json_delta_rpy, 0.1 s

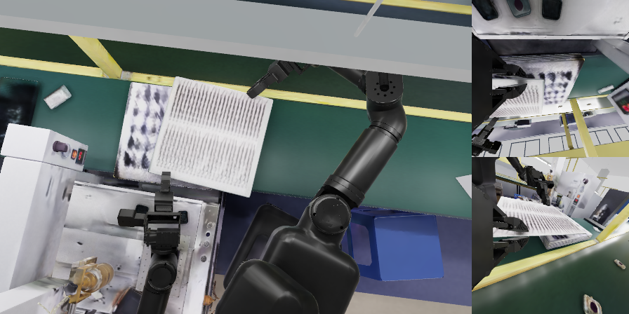R 319 -513 87, 43 74 -52, 14 -62 -77, 12. L 441 -133 84, 44 -65 -62, 15 -63 76, 14. Camera 193 -147 1158, 7 -14 -99, -89 -45 0

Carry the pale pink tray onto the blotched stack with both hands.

{"right": {"position": {"x": 6.0, "y": 1.4, "z": -0.1}, "rotation": {"roll": -0.1, "pitch": 0.1, "yaw": 0.3}, "grip": 0.00}, "left": {"position": {"x": 3.7, "y": 2.1, "z": -0.5}, "rotation": {"roll": 0.1, "pitch": 0.0, "yaw": 0.3}, "grip": 0.00}}
